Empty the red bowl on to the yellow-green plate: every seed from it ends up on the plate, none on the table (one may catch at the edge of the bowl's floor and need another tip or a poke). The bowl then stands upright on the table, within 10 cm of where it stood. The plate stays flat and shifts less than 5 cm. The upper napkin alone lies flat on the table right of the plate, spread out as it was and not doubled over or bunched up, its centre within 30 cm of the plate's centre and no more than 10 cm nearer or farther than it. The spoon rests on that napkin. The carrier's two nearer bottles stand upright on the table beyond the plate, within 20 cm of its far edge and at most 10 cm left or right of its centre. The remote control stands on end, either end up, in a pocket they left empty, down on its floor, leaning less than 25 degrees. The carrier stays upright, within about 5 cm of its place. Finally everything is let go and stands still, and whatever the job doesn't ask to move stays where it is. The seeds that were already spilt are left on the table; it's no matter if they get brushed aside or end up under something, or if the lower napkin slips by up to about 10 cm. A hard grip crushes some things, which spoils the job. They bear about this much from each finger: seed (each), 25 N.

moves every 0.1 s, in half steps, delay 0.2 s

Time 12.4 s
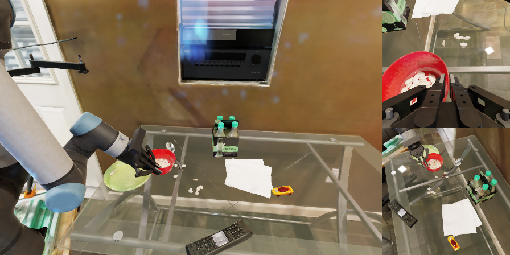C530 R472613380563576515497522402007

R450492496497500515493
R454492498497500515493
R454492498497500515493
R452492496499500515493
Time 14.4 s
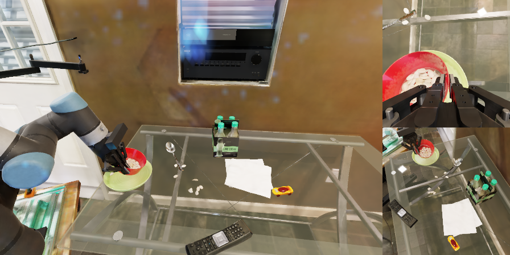C530 R443610378533594510490514401007

R456490493493500551493
R456490493492500557493
R458492493491500561493
R464492495491502563493
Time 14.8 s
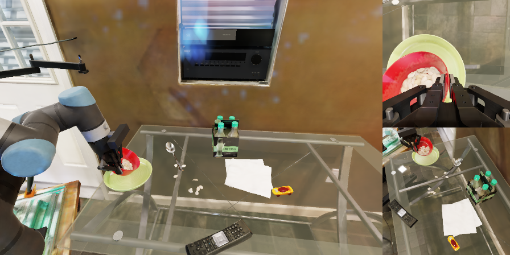C530 R437610377515599507489509401007

R471494496492502565493
R479498496492502565493
R485500497490500566493
R491502498490500566493
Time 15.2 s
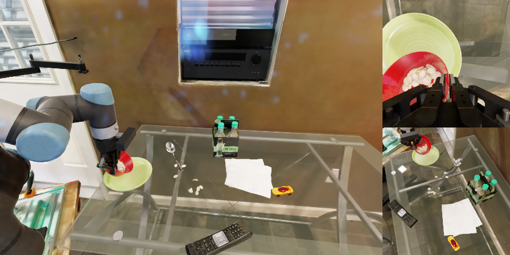C530 R432610376485599503487501401007

R496502499490500568493
R500500500492500565493
R504500501491500563493
R509496502492502559493
